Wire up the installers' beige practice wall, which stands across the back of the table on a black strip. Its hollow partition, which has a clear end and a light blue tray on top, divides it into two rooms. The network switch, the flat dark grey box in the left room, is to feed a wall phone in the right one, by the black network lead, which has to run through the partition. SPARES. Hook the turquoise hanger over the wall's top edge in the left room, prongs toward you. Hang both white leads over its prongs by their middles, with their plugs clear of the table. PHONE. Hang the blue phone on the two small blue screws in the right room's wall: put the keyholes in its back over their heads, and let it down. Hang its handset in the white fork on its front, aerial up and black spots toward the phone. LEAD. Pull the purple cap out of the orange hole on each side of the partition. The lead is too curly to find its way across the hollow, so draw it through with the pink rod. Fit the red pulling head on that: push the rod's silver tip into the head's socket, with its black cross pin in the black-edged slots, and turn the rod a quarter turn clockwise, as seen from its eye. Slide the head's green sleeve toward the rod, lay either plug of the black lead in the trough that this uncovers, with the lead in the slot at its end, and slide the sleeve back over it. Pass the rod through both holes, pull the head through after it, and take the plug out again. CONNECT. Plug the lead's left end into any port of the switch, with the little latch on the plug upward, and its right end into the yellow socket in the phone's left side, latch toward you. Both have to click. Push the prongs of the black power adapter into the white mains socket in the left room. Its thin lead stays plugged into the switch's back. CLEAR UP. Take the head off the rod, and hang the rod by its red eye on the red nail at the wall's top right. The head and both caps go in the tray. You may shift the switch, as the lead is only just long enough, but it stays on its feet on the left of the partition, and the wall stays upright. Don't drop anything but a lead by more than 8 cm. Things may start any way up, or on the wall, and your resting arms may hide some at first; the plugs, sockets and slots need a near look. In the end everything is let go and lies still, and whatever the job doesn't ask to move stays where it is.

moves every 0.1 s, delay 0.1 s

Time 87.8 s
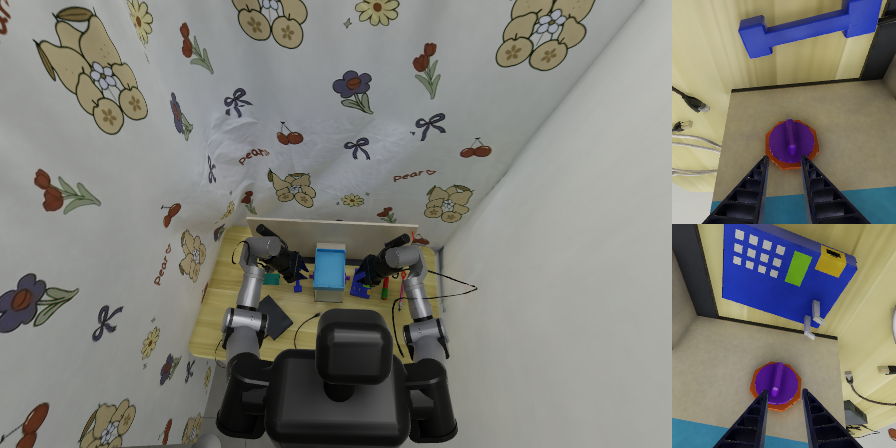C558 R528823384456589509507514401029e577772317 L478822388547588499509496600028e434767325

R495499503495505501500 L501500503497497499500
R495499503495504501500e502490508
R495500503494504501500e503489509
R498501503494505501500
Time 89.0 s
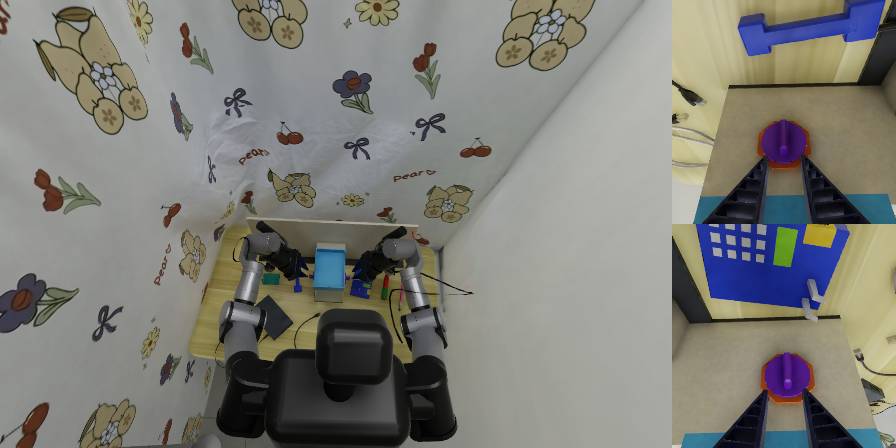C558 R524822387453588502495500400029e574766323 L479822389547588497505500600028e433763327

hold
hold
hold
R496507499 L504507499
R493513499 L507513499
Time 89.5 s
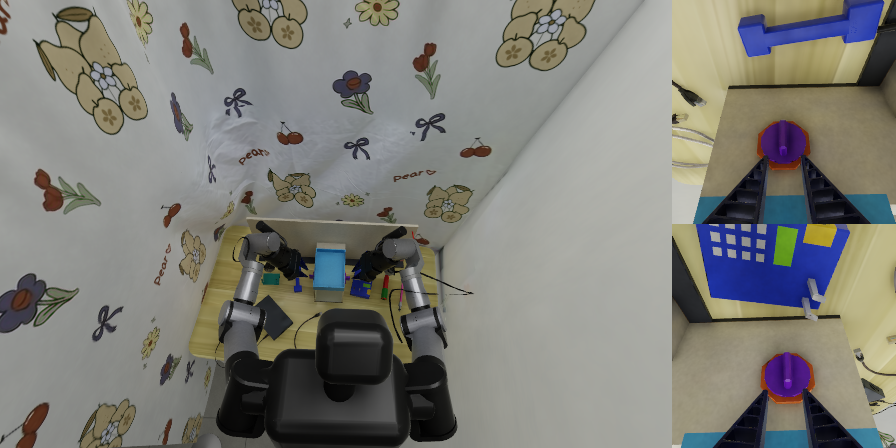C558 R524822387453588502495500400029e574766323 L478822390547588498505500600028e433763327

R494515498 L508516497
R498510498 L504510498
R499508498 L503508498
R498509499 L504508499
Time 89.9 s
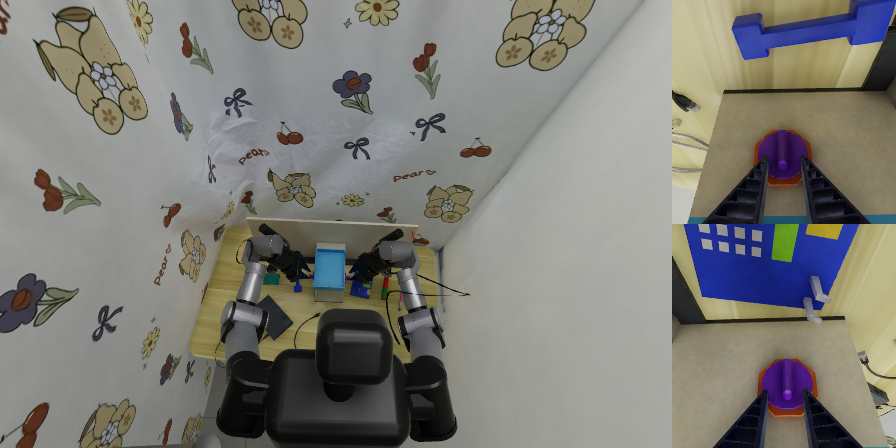C558 R521826387452588502495500400029e572766322 L480826390547588498505500600028e435764327

R498510498 L505508498
R499508499e503498501 L504507498
R499507499e503498501 L504507498
R501506499 L504507498
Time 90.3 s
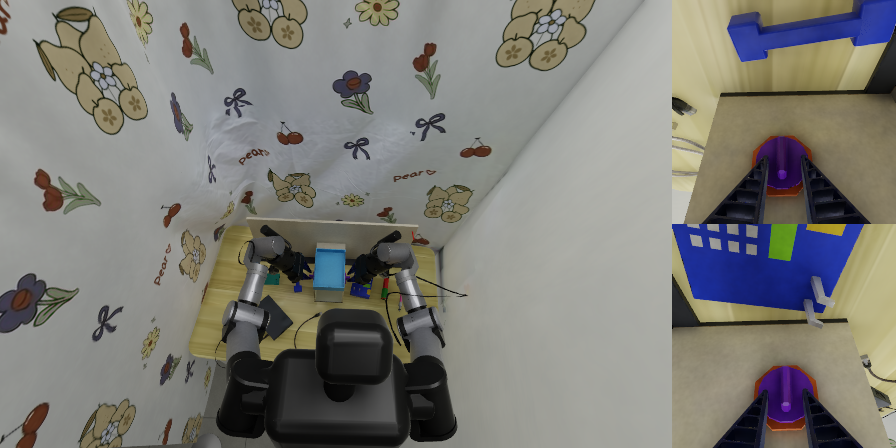C558 R520829387452588502495500400029e572767322 L482829390547588498505500600028e436764327

R499506499 L503507498e500498502
R499506499499501500500 L503506498
R500504499 L499503499
R501502500
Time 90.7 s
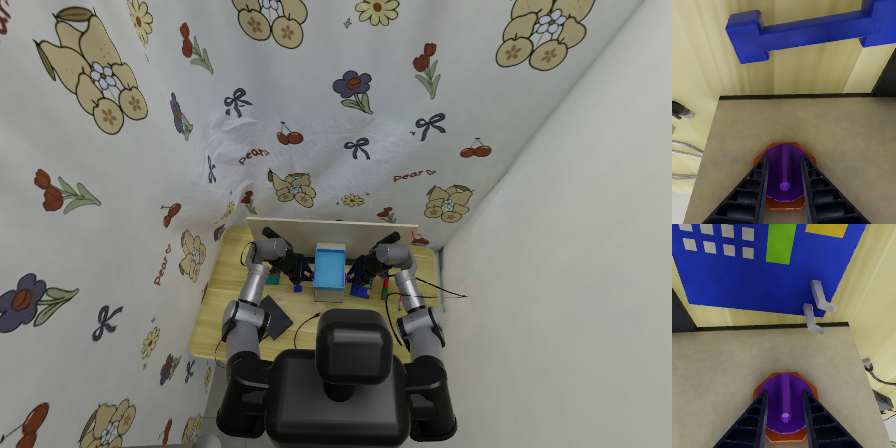C558 R519831386452588502495499400029e571767322 L483831389547588498505500600028e436764327

R501501500500500499472 L500501500500500500472
R501500500500500499472 L500501500500500500472
R500500500500500500485 L500500500500500500485
R500500500500500500495 L501500500500501500494
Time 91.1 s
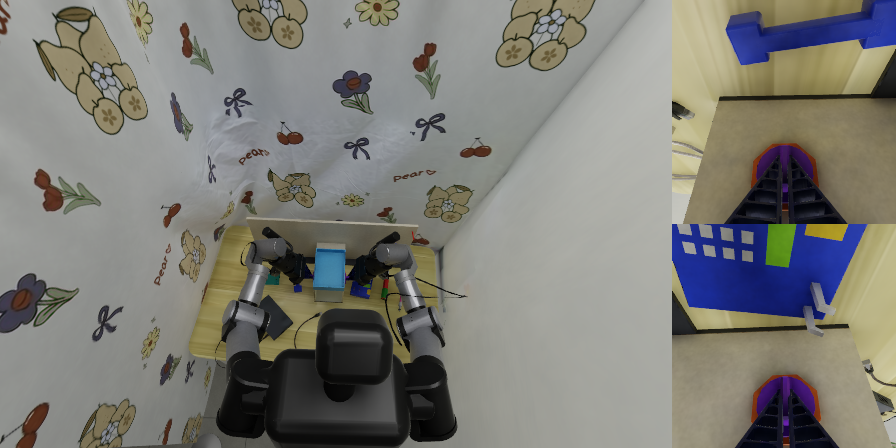C558 R519831386453588502494499400006e571767323 L483831389547588498505500600007e436764327

R500500500500500500495 L500500500500501500494
R500500500500500500495 L500500500500500500494
hold
hold
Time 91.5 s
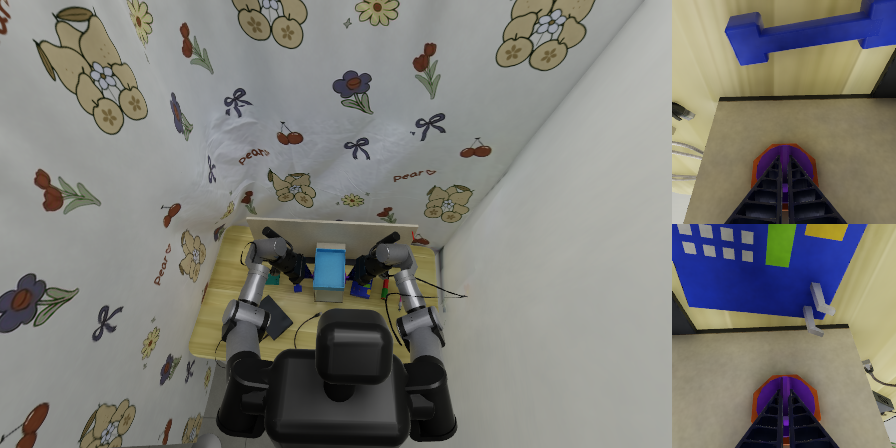C558 R519831386453588502495499400006e572767322 L483831389547588498505500600007e436764327

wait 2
R507500499 L494500500
R514500499 L487500500
R516490499 L484493501
R512479500 L486486500
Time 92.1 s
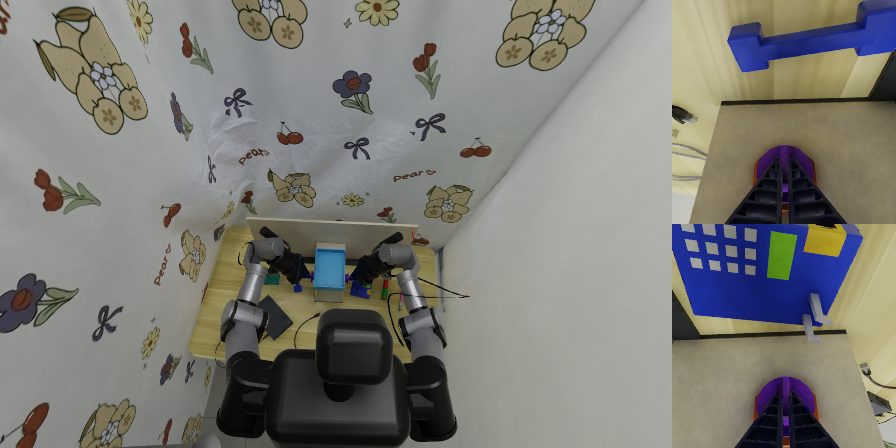C558 R523831386453588502495499400007e573766322 L480831389547588498505500600007e434764327

R507460501 L492466500
R503446501 L496451500
R499440502 L499444503
R499442501501499499495 L499443503
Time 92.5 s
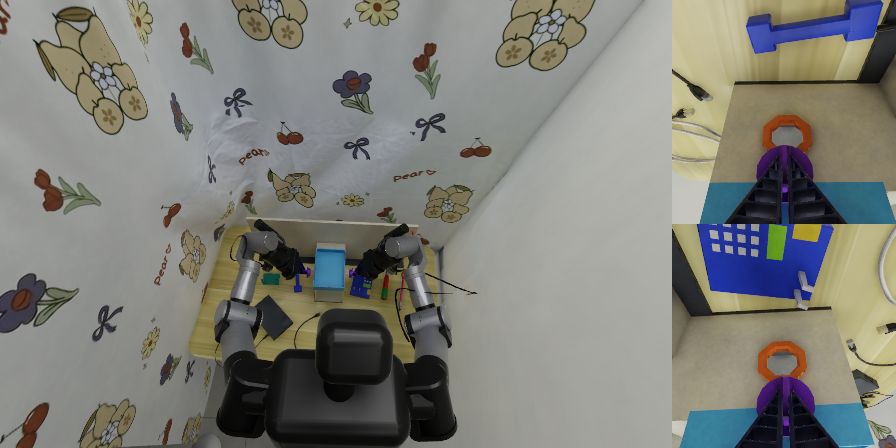C558 R525814386453588501494498400007e577763323 L477816389547588497505501600007e430761328

R489462493501499492495e504481511 L511458506
R478479487501500487495e498484510 L523472510e506478514
R482493487501498490495 L521487506e504482510
R487498491501498492495 L518496509
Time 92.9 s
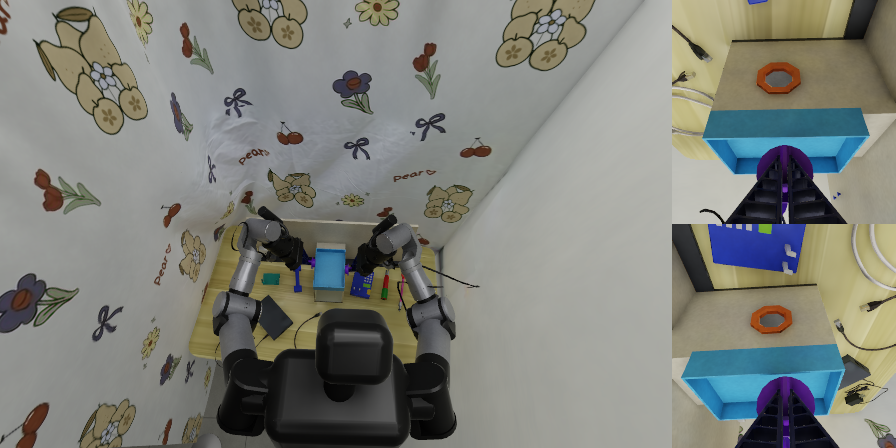C558 R520800382463593501494499400007e578757328 L483801391548588497505500600007e431754332

R486504490500500490495 L527501511
R480503487500499490495e492487509 L536499512
R489501492500499494495e502485507 L521500507
R498509498501499496495 L517503506
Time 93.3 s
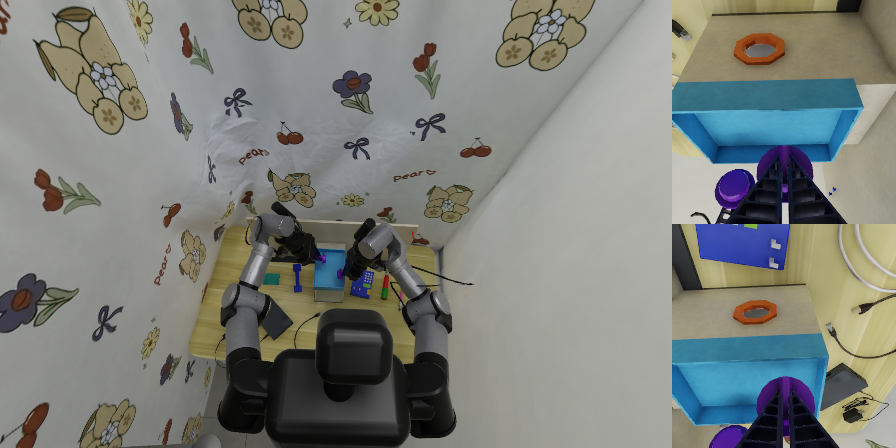C558 R513801378474597500495499400007e574754330 L494800395548588498505500600007e439749336

R499516499 L518507507
R498517497500500498495 L522506507
R499510498e506494501 L511504504e510490504
R499507499e508491502 L503507501
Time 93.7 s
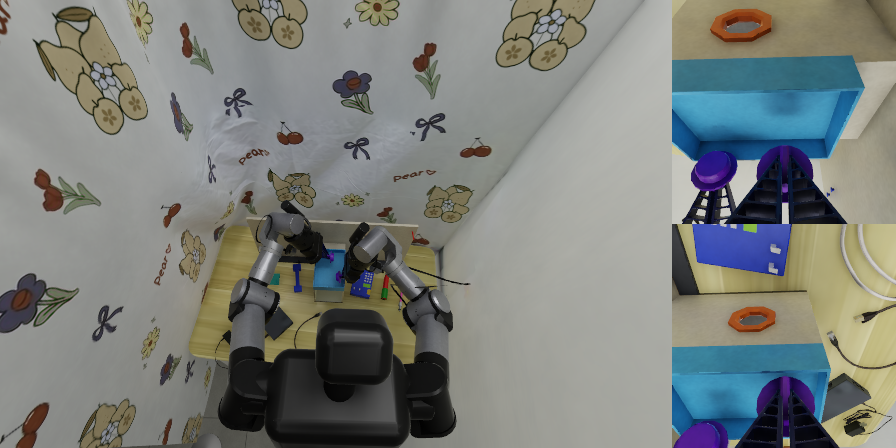C558 R512806377477597501495500400007e574754330 L501802397548588497505500600007e445747338

R503506502 L497512501
R502507500 L498512501
R502506500 L500511499
R502507500 L500509499
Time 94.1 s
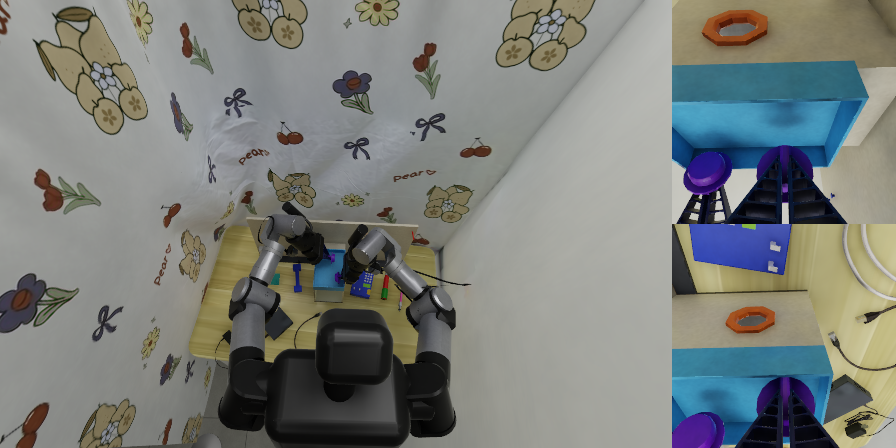C558 R512807378477597501495500400007e576752331 L501805398548588498505500600007e446747338

R503507500 L500508499
R503504500500501499517e506494501 L499508500
R503503500500501499517e506492502 L499508499
R503500500500500499513 L500507499
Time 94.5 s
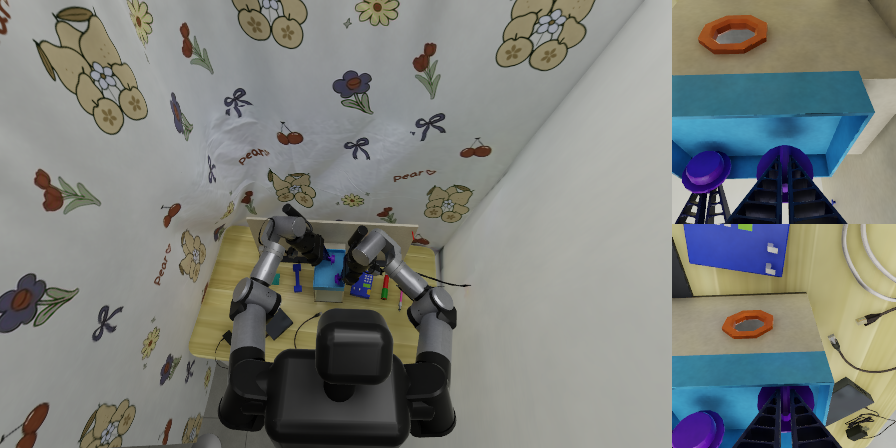C558 R512809377477597501495500400015e577751331 L501808398548588498505500600007e446747338

R500500499 L500506499
L500503499499500501516
L499502500499500501516
L500500500500500500513
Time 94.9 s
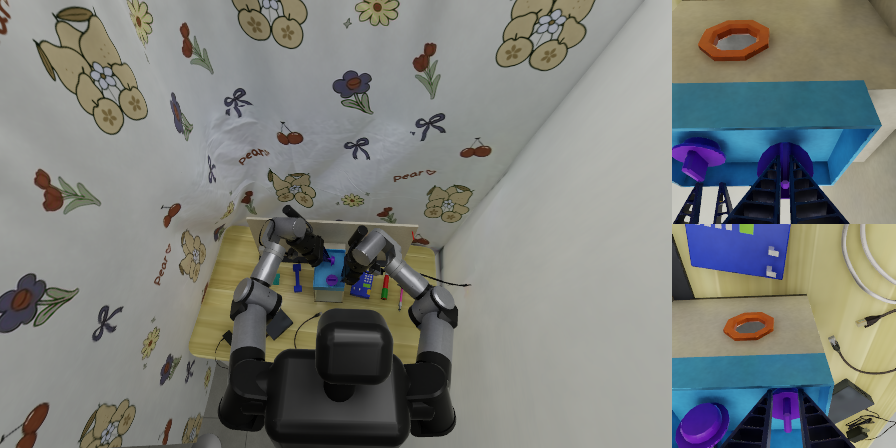C558 R513809377478597501495500400022e577750331 L501810398547588497505501600014e447748338

hold
Re503495501
Re503495501
hold
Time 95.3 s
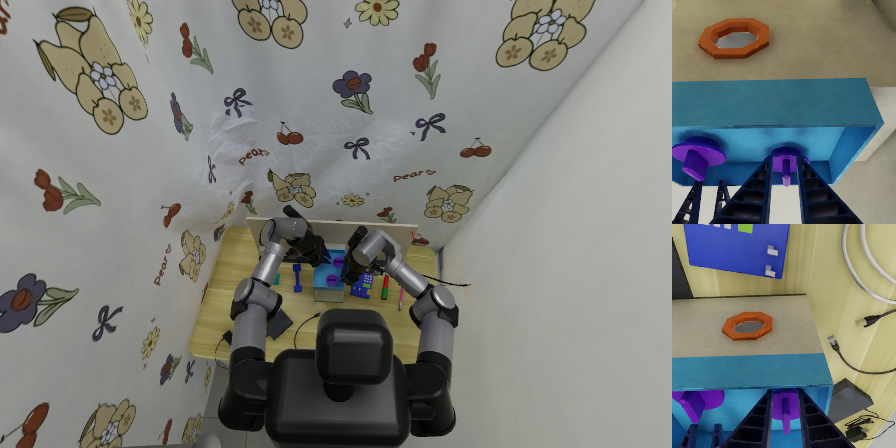C558 R512809377478597501495500400022e578750331 L501810397547588497505501600021e447748338

hold
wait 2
R503488500
R505475500
R506468501
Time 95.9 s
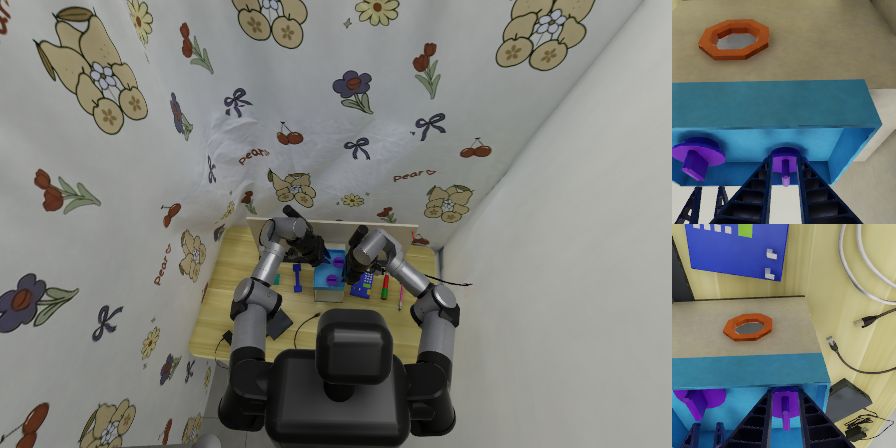C558 R514806377478598500494499400022e578748331 L501810398547588497505500600021e447748338

R505469500
R503481501
R500493501e504493501
Re503496500
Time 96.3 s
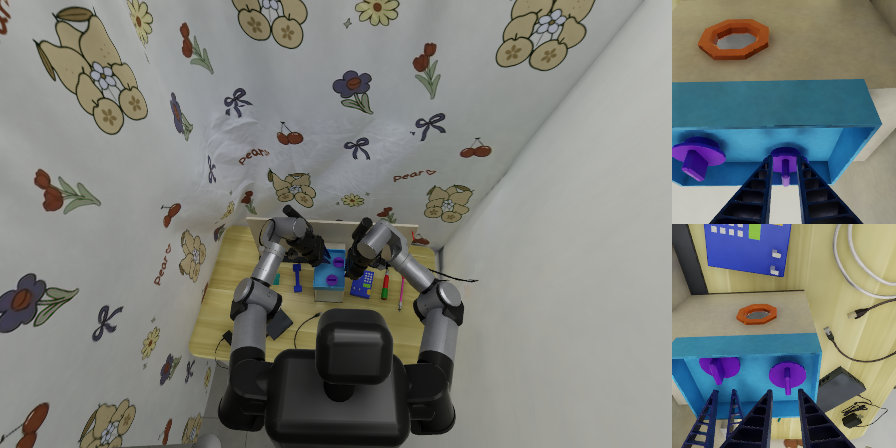C558 R515797377478597501495500400022e580743333 L501810398547588497505500600021e447748338

hold
hold
hold
L489482500
L477464500501501500500
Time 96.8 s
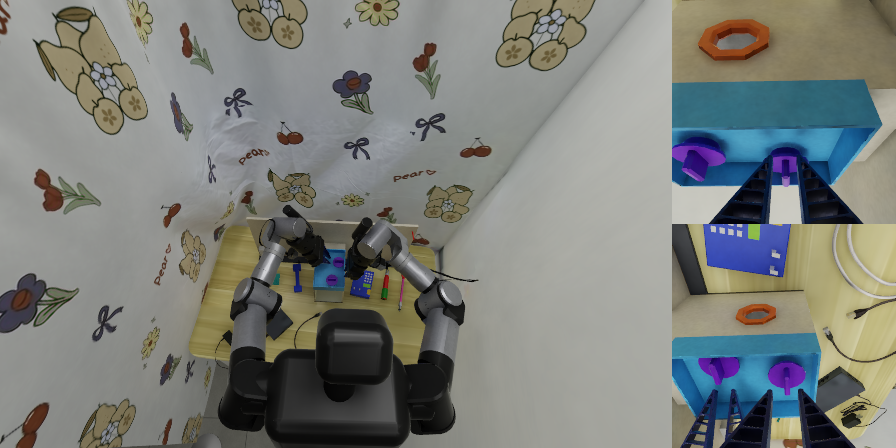C558 R515797377478597501495500400022e580743333 L500809397547588497505501600021e445748337

L471479498507506500500
L472504492510510501500
L480513491506507501500
L482513493507507501500
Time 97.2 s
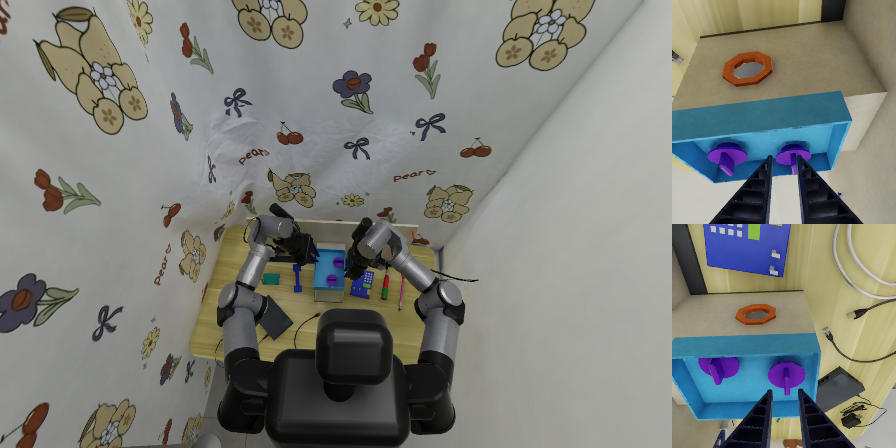C558 R515797377478597501495500400022e580743333 L489804396546589501513492599021e434750335

L479517491510510501500
L480517491508508501500
L482514493508510502540
L479514493510514503540
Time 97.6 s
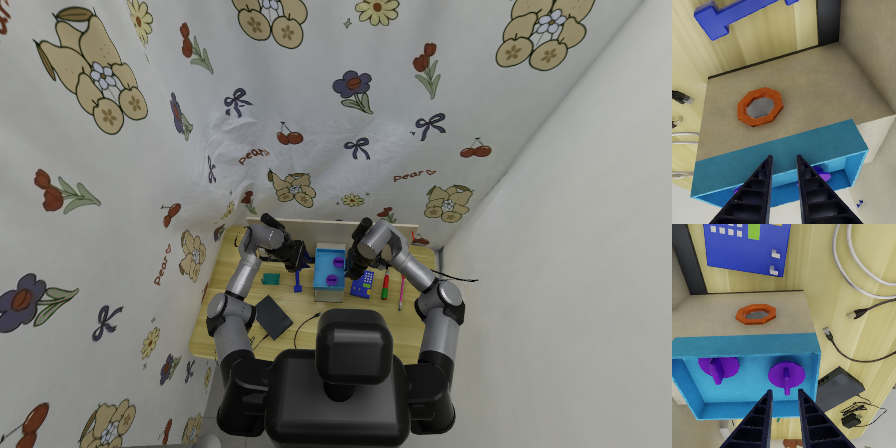C558 R515797377478597501495500400022e581743333 L481810393545589506525480595028e426756329

L476515492509515504540
L479513493508515505534
L481511494509516505521
L481512494509516505508
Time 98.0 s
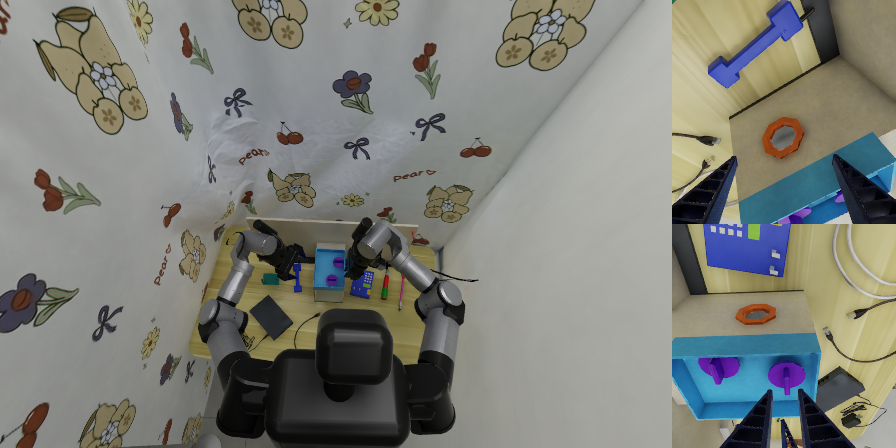C558 R515797377478597501495500400022e581743333 L472815391542590509546470583083e420758325

L480512494508516506500
L480512494508516506500
L480513493508515506500
L480515492508515507500
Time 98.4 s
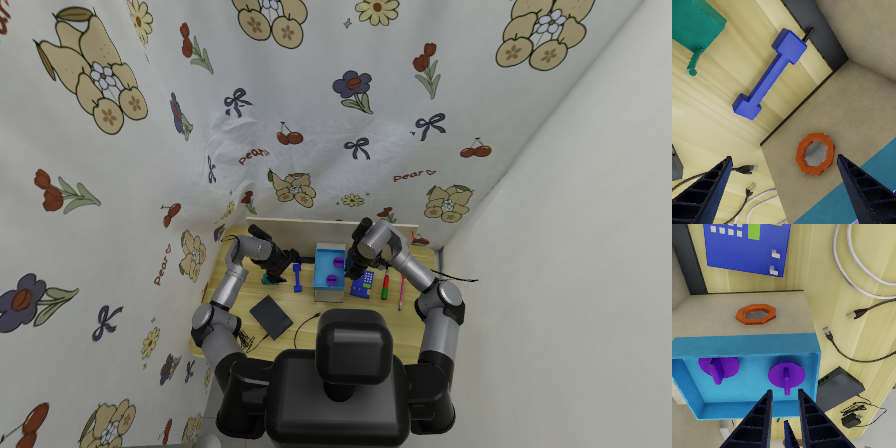C558 R515797377478597501495500400022e581743333 L464819389537592512567465566087e415758322

L480515492508515508500
L480515492508515509500
L481515492508514509500
L482514493508514510500
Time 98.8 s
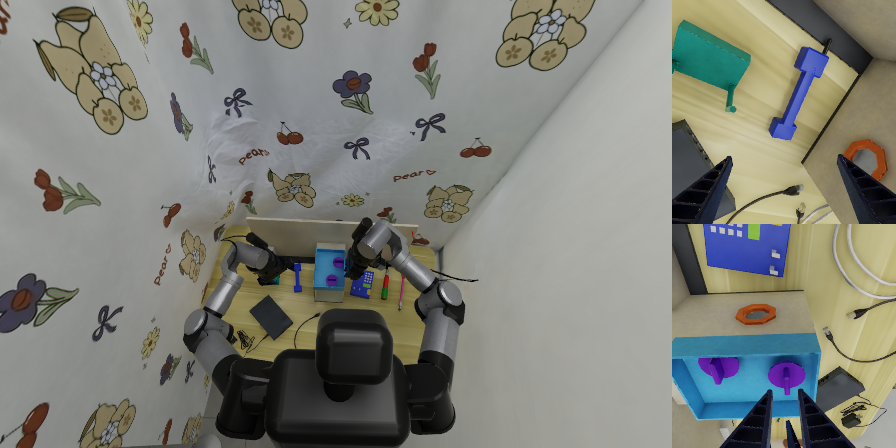C558 R515797377478597501495500400022e581743333 L455825387529594517583467545087e410759317

L483513495508513511500
L484512497509512511500
L485511497509512512500
L485511497509512513500
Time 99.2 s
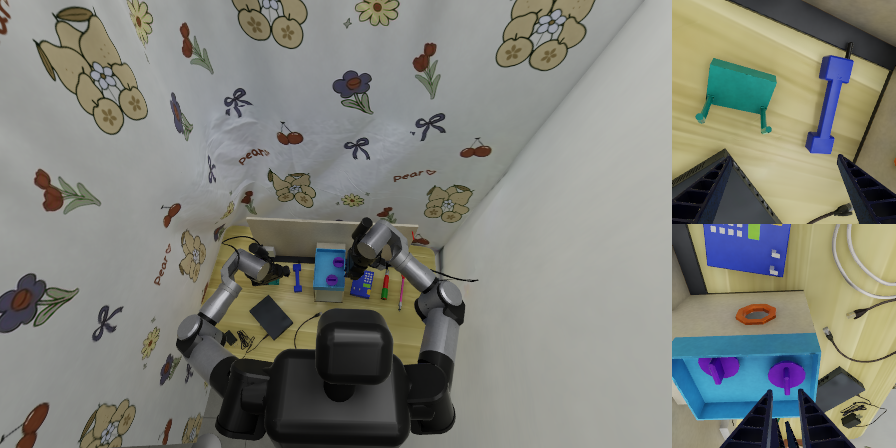C558 R515797377478597501495500400022e581743333 L447830386517595525594476525087e406760312

L493506498505507507500
L494506497504506506500
L491506499505507507500
L492507497505507507500
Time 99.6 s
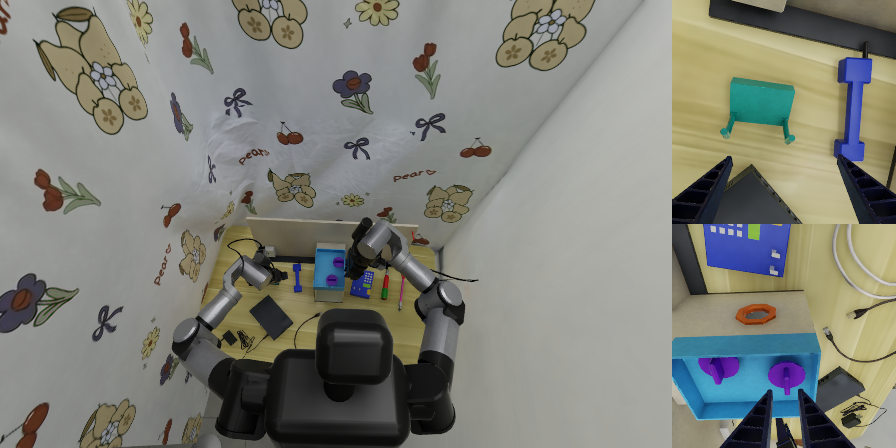C558 R515797377478597501495500400022e581743333 L443833386509594533598487513087e403760309

L496504499503504504500
L497504498502504503500
L495503499503504504500
L495504498502504504500
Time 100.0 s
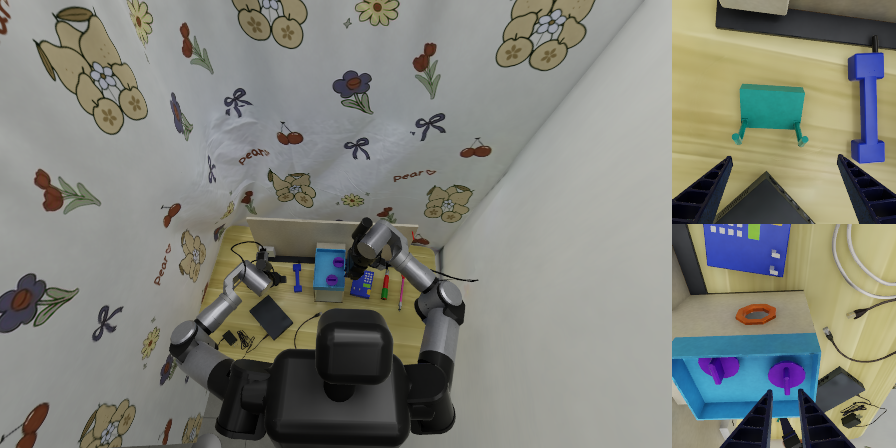C558 R515797377478597501495500400022e581743333 L440834385505593538600493506087e402760307

L497504499502504504500
L496504499503503504500
L496504498503503504500
L497503498501503503500
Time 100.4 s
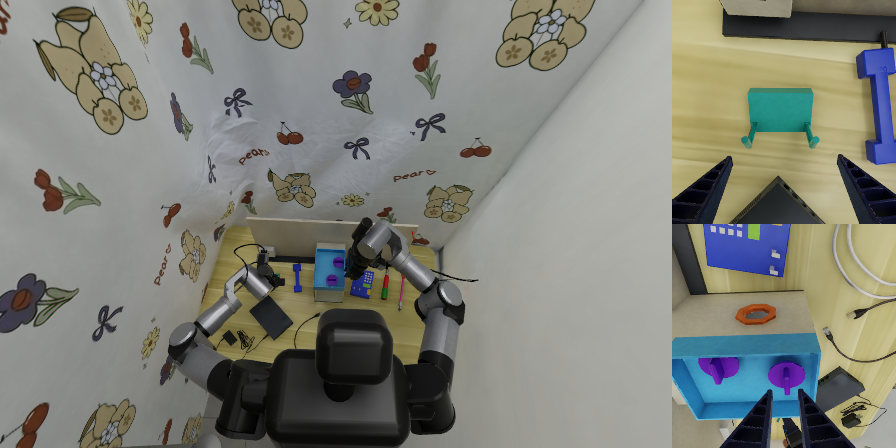C558 R515797377478597501495500400022e581743333 L438836385501591542600498501087e401760306

L500502499
hold
hold
hold
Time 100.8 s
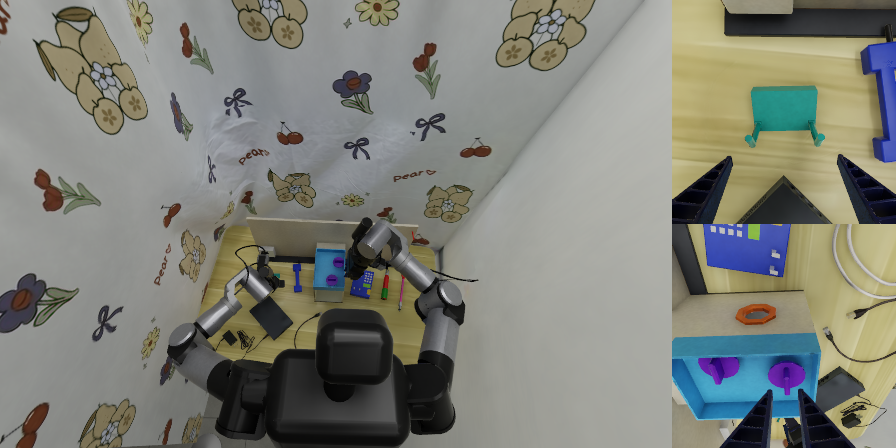C558 R515797377478597501495500400022e581743332 L437836385500591542600500499087e401760305

R504506504502508503540
R508512508503515505540
R512516508504517506540
R510515508504517506540
